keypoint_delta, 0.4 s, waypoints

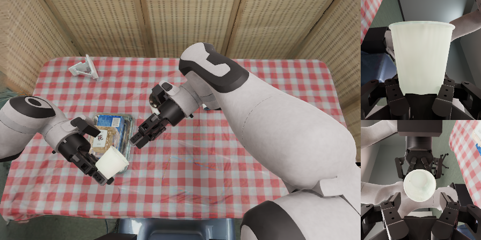R -124 598 160, -74 12 -66, 6 99 12, 65. L -207 611 58, 74 4 -67, -3 -100 -9, 50. Camera 863, 0 93 36, 100 0 0

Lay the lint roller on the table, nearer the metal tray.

R573464541508560482518555533 L486494512509503509500495498
